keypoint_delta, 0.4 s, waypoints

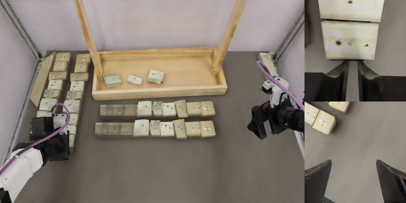R 342 677 328, -35 72 60, 87 0 50, 80. L -328 843 273, -2 91 42, 100 1 4, 16. Camera 875, -1 86 51, 100 1 0

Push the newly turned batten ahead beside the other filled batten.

R500500500496499498504499502 L501500505494494511503494511
